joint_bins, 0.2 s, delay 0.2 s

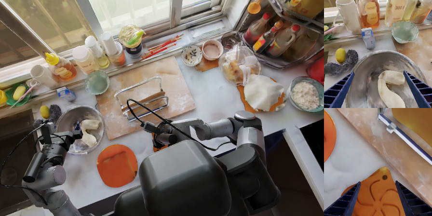R joints -32 -37 55 -135 -26 89 -57, 260 -32 48, 32 33 -89, 71 -71 0, 74. L joints -2 29 23 -125 48 74 101, 435 323 164, 77 -22 -60, -25 -97 2, 103. Camera 132 -9 1065, 22 -10 -97, -39 -92 0

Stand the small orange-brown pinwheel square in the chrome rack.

129 129 130 133 131 124 127 208 128 128 128 128 128 128 128 255
